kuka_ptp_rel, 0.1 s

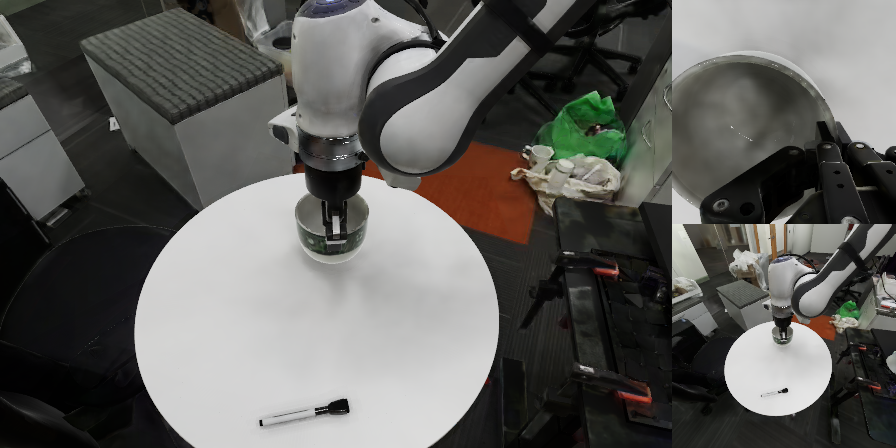R joints -19 24 18 -122 -10 145 -12, 577 -5 115, 1 1 -100, -29 96 1, 6. Camera 468 417 610, 17 -67 -72, -97 -23 -2

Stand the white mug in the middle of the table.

PTP_REL {A1 1.47, A2 0.50, A3 -0.37, A4 0.87, A5 0.02, A6 -0.40, A7 3.38}
GRIP(0.0)
